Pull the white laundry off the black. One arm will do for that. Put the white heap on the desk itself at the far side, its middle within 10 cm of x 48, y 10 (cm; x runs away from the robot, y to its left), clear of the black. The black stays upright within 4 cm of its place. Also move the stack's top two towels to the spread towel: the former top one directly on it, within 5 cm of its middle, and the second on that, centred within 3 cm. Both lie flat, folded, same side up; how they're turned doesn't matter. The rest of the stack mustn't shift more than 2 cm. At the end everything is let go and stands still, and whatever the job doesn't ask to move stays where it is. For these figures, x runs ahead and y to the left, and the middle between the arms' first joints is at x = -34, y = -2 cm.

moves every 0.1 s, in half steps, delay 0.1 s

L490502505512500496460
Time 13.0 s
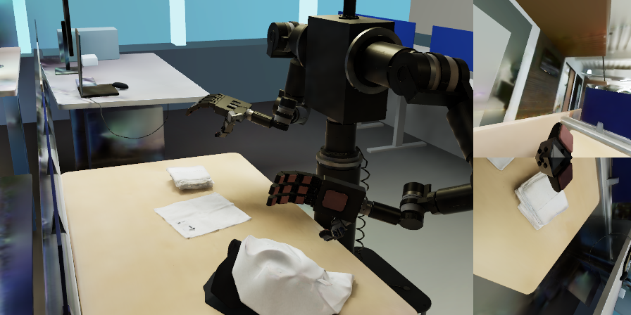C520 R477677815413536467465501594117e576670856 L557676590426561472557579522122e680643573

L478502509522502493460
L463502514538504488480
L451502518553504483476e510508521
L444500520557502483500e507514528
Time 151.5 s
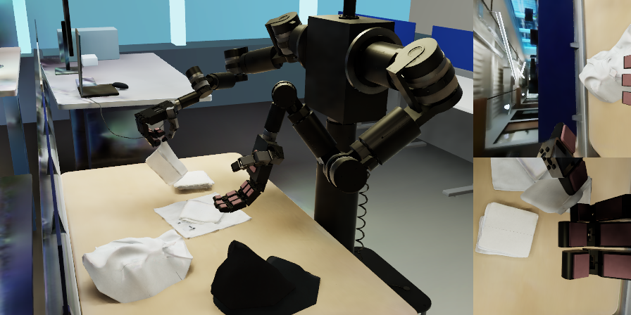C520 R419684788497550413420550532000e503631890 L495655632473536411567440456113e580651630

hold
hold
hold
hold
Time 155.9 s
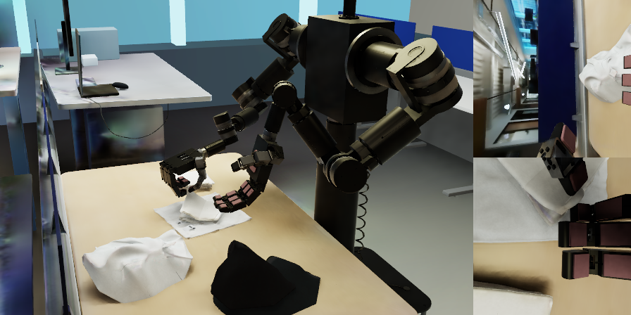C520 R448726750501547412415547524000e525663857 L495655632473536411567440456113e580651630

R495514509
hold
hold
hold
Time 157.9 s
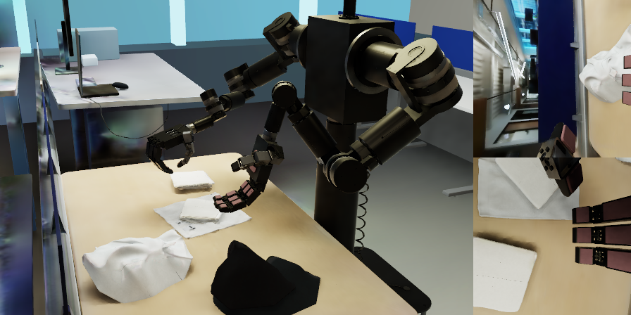C520 R435700763501547412415547524039e509649873 L495655632473536411567440456113e580651630

R469454567
R479466546e503480533
R485478531e508492520
R493490514
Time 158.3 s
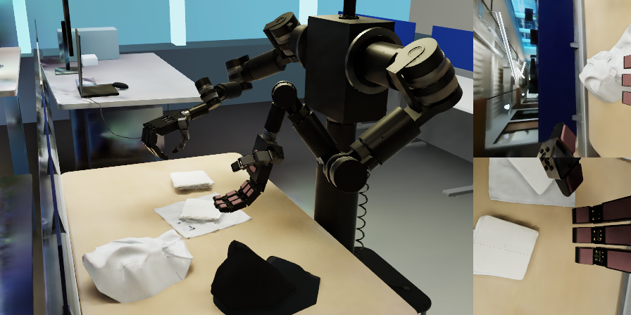C520 R430691775501547412415546524038e508641884 L495655632473536411567440456113e580651630

R496498505
hold
hold
hold
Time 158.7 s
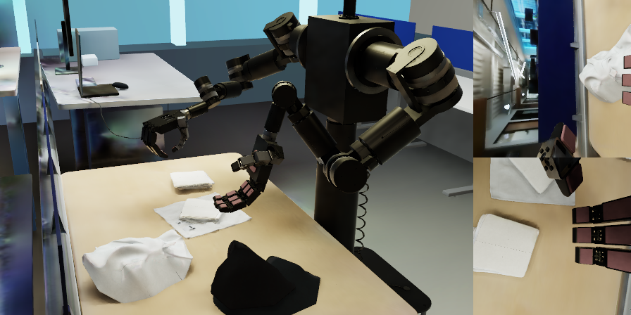C520 R429690776501547412415547524038e508641885 L495655632473536411567440456113e580651630

hold
hold
hold
hold
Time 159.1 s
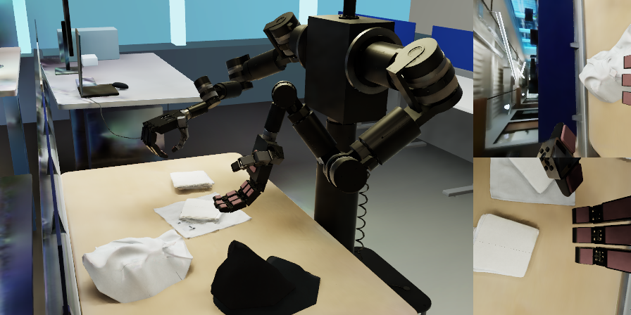C520 R429690776501547412415547524038e508641885 L495655632473536411567440456113e580651630

hold
hold
hold
hold
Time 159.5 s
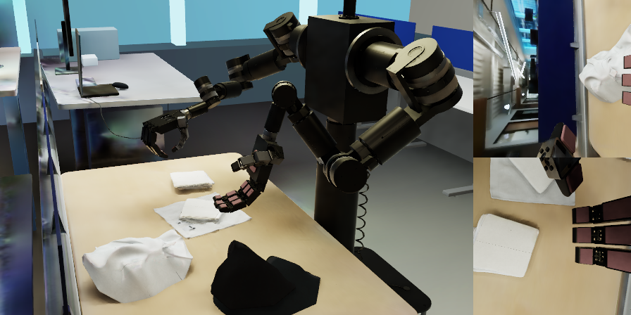C520 R429690776501547412415547524038e508641885 L495655632473536411567440456113e580651630

hold
hold
hold
hold
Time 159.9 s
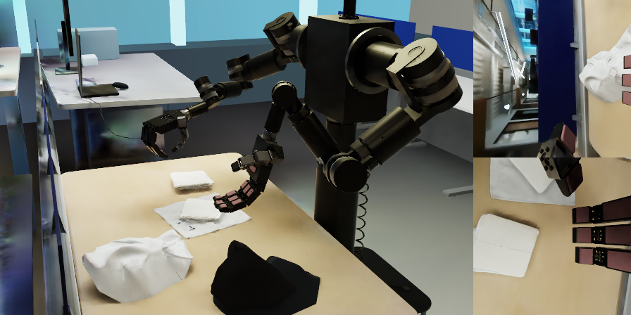C520 R429690776501547412415547524039e508641885 L495655632473536411567440456113e580651630

done
